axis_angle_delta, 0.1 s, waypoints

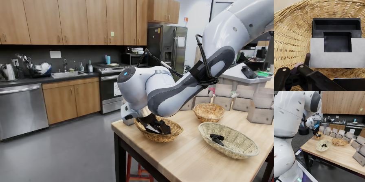R 560 157 38, 17 -49 -85, -94 -35 1, 88. Camera 77 516 423, 84 -45 -31, -47 -88 1

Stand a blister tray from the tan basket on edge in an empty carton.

position: -0.1 -0.2 0.4; rotation: -0.58 -0.75 -0.32 0.5; gripper: 8.7
